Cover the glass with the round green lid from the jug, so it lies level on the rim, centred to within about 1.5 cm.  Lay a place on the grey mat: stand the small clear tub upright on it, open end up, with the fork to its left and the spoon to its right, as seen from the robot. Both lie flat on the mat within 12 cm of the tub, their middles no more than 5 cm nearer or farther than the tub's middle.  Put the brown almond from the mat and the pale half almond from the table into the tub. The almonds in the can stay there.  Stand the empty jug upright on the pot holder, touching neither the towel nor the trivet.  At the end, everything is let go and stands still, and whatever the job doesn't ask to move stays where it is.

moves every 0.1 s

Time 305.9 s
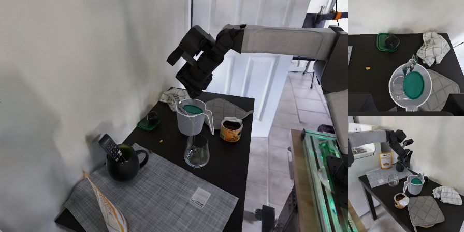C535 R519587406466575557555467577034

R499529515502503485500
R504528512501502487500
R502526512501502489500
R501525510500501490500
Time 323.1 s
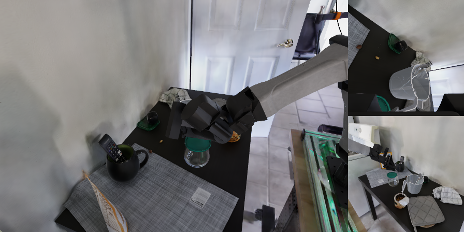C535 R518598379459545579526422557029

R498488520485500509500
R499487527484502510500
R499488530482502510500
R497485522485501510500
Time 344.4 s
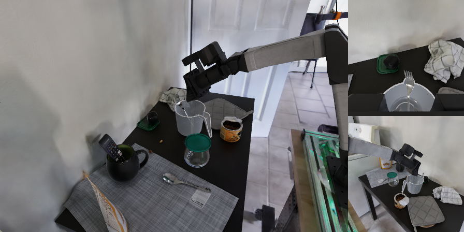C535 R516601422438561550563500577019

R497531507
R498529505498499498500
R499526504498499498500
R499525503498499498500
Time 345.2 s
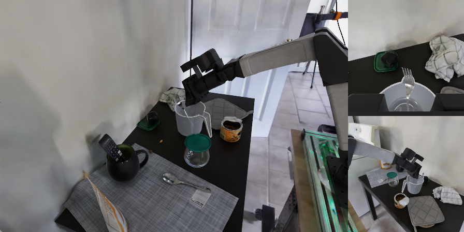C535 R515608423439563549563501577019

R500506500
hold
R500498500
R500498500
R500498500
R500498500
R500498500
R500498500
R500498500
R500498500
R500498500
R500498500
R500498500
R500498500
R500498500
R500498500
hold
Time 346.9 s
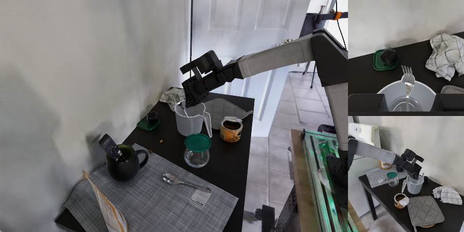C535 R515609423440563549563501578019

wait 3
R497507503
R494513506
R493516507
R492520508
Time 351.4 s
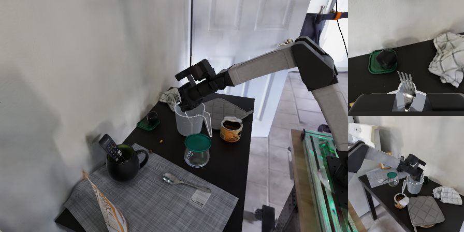C535 R510617427439563548562500578007

R501501500500501500495
R501501500500500500495
R501501499500500500505
hold
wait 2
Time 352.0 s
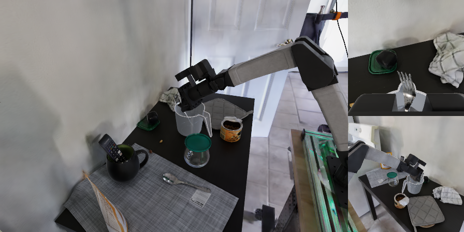C535 R510617427438562548562501578007

hold
R502501499
R502501499
R502501499
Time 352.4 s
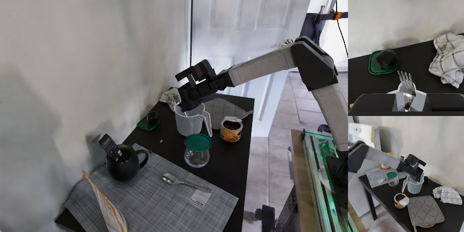C535 R510617427438562549562501578007

R502501499
R502501499
R502501499
R502501499
R502501499
R502501499
R502501499
R502501499
R502501499
R502501499
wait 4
R497490503
R492479506
R489463508
R483449512501499503500
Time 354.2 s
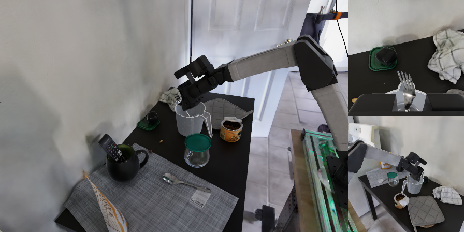C535 R511613427442567546562500578007

R484436511502498505500
R488432508501496506500
R493432503500495505500
R495433499500494505500
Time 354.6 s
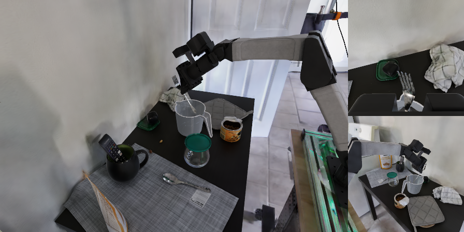C535 R510594428439566544561503579007

R492442482498493504500
R488454466496492503500
R485477455495492501500
R481490449495493501500
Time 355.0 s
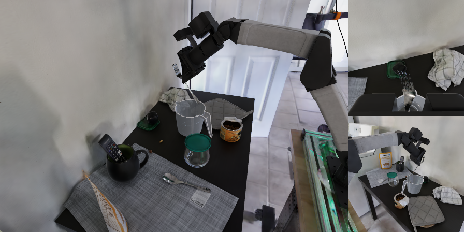C535 R510582421438569538557505582007

R479494447495494503500
R482486465498496506500
R483475470500498509500
R480465469501498512500
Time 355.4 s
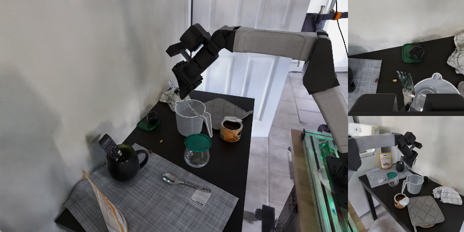C535 R509590406443577528553509585007

R479464463501498513500
R479465471502498513500
R477468468501498512500
R476470468500499512500
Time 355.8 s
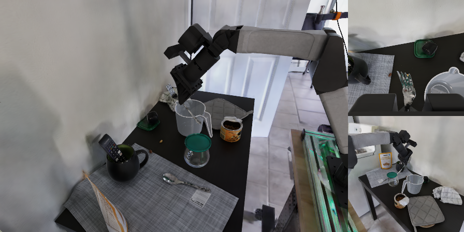C535 R507589395441578523550512586007

R477472462499498511500
R480472472500499511500
R479471468500499511500
R479471467500499512500
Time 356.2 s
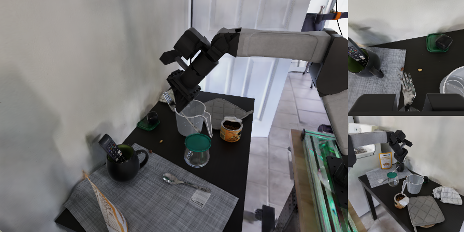C535 R504590384442579518548516587007

R479471462499499511500
R480471470500499512500
R478470469500499512500
R478470467499500512500
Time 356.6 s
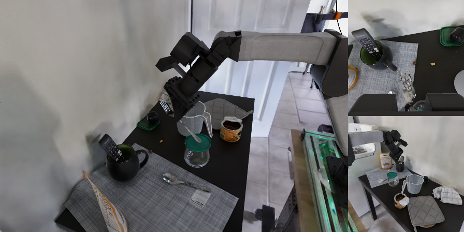C535 R503590372442581513545518587007

R477471461498499512500
R478470470499500512500
R476471467499499512500
R476471467498499512500
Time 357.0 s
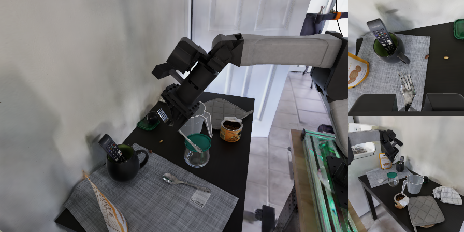C535 R502591361444582508544521588007

R473471461497499513500
R473472470498500513500
R473476466497499512500
R472480464497499511500
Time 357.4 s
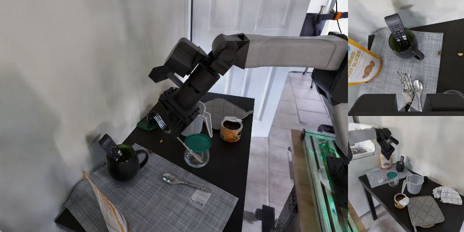C535 R501588350442582504541525588007

R471483459496499510500
R472487467497499510500
R473494466496499507500
R474500466495499506500
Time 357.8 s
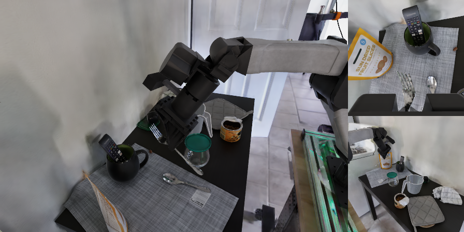C535 R499589339443582500539527588007

R472503461495499505500
R475500469496499506500
R476505468495498505500
R478510470495498504500
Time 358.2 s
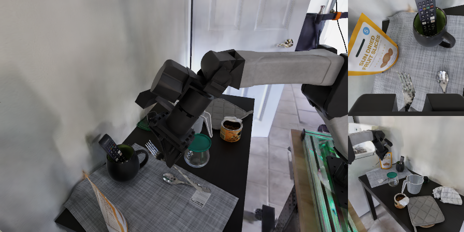C535 R498595331448585496539528588007

R476516469494498503500
R476510475495498504500
R478515474495497503500
R479517475494497503500
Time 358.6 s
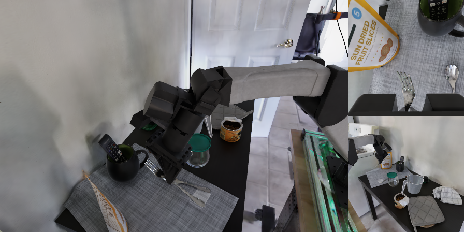C535 R497604326455589493540527588007

R478522475494497502500
R478516478495498503500
R478519477495497502500
R479521476494497502500
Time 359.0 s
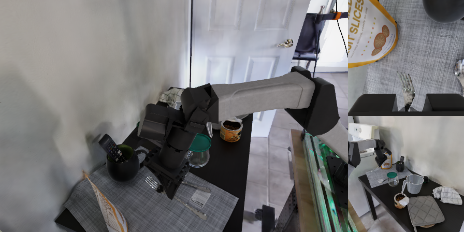C535 R497614322463592490541526588007

R478525474494496501500
R480519477494497503500
R481520479495498503500
R482518482495498504500
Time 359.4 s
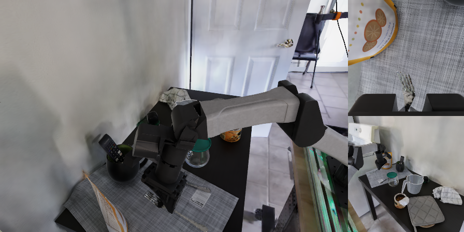C535 R498624318471595486541526588007

R479518483495498504500
R478518485495499505500
R478514486496499506500
R479508488496499508500
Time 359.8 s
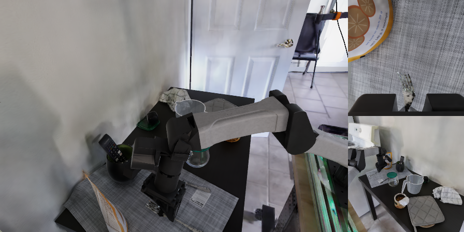C535 R498631317476596484542525587007

R478503489497499509500
R478504489497499509500
R476505489497499509500
R476508489497500509500
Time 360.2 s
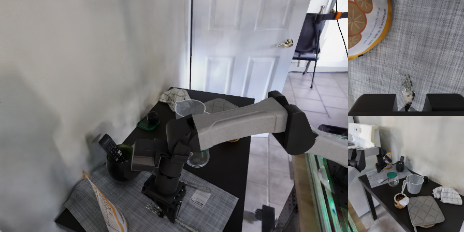C535 R498632317477596484542525587007

R476510490497500509500
R475508490497500509500
R475505490497499510500
R474503490497499510500
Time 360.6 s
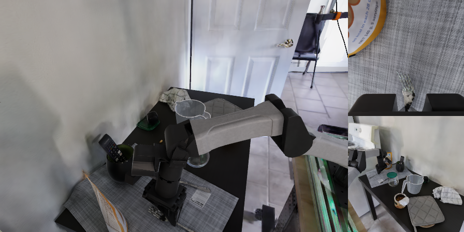C535 R499636317479596483542524587007

R474499490497499511500
R473497491497500512500
R473496491497500512500
R473496491497500512500
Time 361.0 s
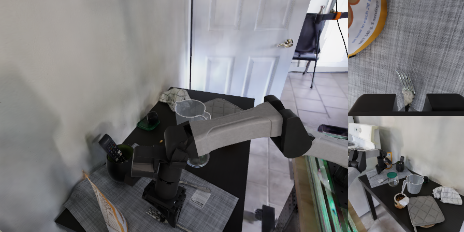C535 R498636316478596482542526587007

R475496492498500511500
R479497493498500509500
R484497494499500507500
R489498496499500505500
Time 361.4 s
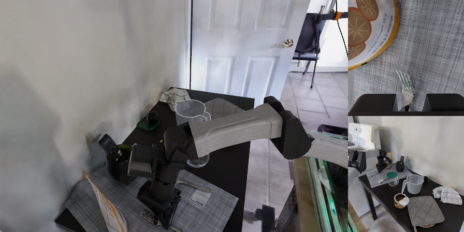C535 R493636314471594481540530586007

R494499498
R498499500
R500500501
R502501502
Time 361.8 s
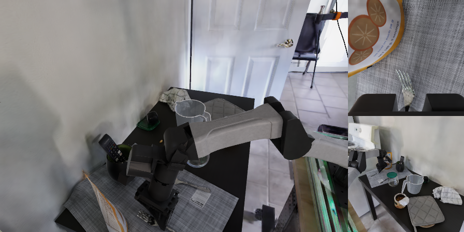C535 R492635314469593480539532586007

R503501501
R503501501
R502501502
R502501501
R502501501
R503501501
R502501501
R502501501
R502501501
R502501501
R502500500
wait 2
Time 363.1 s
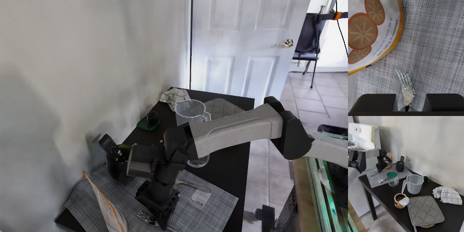C535 R492636314470593480540531586007

hold
hold
hold
R500500500500500500520
R500500501500500500520
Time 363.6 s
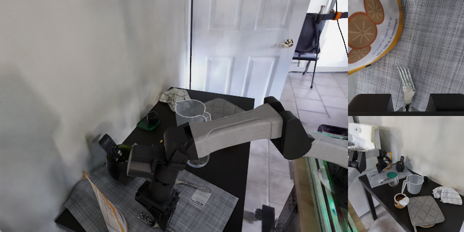C535 R492636314470593480540531586021

R500500501500500500514
hold
hold
hold
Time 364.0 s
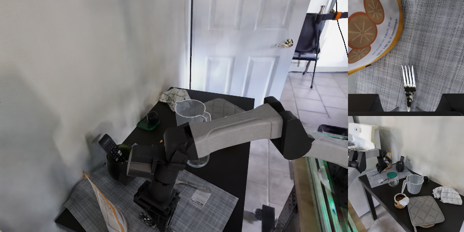C535 R493636314470593480540531586026

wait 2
R501483503502499503500
R503465507503499507500
R506447517505500509500
R504426525506500514500
R494432521505500515500
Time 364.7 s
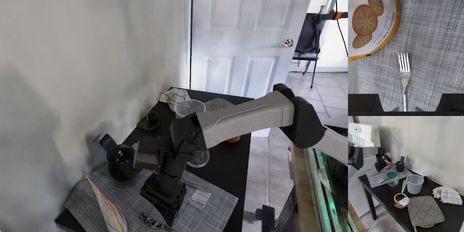C535 R498627316470594482539529587026

R496432530505500515500
R501437538506500513500
R510438546507500511500
R513432551507500511500
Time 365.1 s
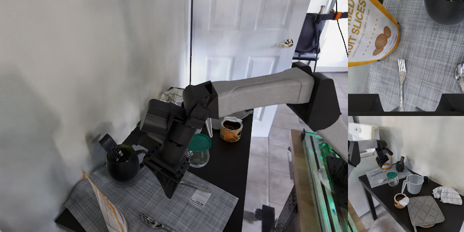C535 R498611326460590485536531588026

R517434557508500511500
R519439560508500511500
R520457557508499508500
R519472552508499506500
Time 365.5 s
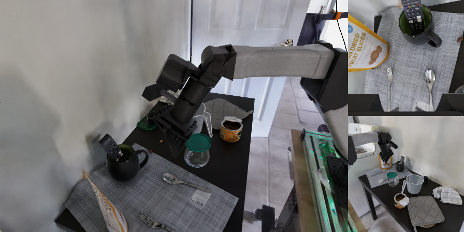C535 R502595345451587491536529589026

R517482547507498505500
R512487531505497504500
R507484531505497506500
R506481534505497509500
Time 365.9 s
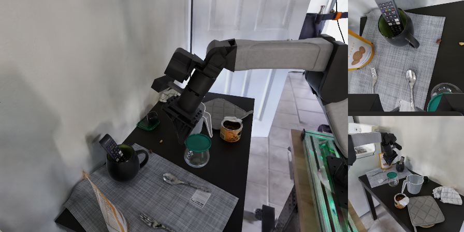C535 R507597356453588495536525590026

R508480540506497510500
R505479534505498509500
R503477536506498510500
R502478536506497511500
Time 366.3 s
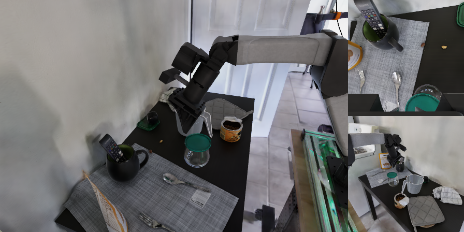C535 R510596368451587497536524590026

R505478540506497511500
R504479532505497510500
R504479536506498510500
R505480536506497509500
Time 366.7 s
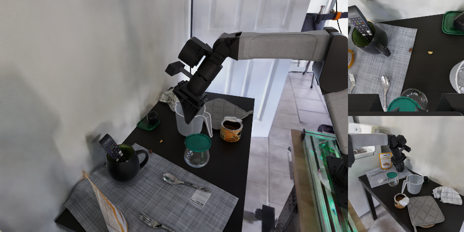C535 R513596380448585499536523591026

R507480541506497509500
R505480532506497509500
R504480535506497509500
R504480536507497509500
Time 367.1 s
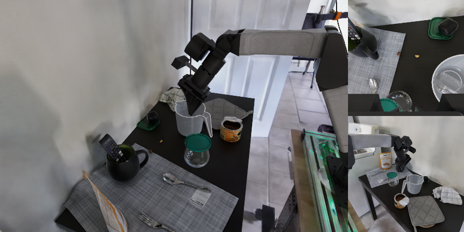C535 R516595391445584501535522591026

R505480541507497509500
R501480533507497509500
R501481538507498509500
R501485539507497508500
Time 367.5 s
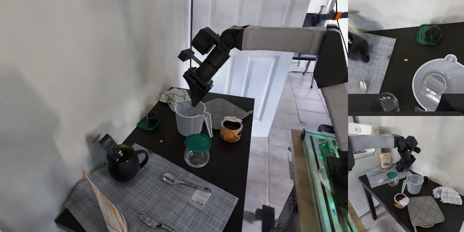C535 R519593402442581504534520592026

R502487544507497508500
R500491535506497506500
R503494537506498505500
R503495538506497505500
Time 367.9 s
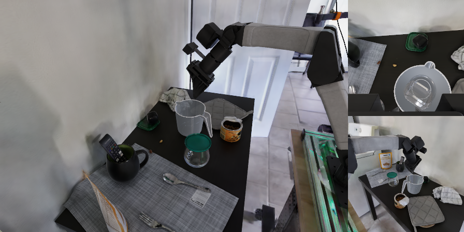C535 R521592413438578507533518592026

R504493543506497506500
R504493534505497505500
R506499535504498504500
R505505534504498504500
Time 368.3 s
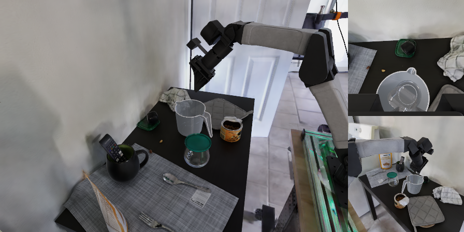C535 R523591425435575510533516593026

R503508536504498504500
R501507528504497503500
R496509522505498504500
R492509513505498504500
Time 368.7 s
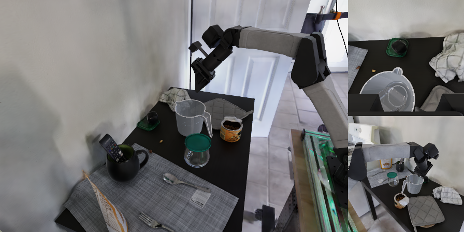C535 R525597433434575510533516593026

R490510509505498504500
R490511507504498504500
R490508507504498504500
R491506507504498504500
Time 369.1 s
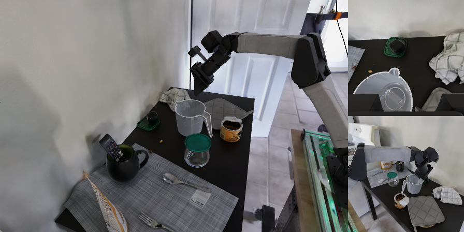C535 R524601434434574510532516593026

R491505507504499504500
R492507506504499503500
R493508506504499503500
R493507506504499503500
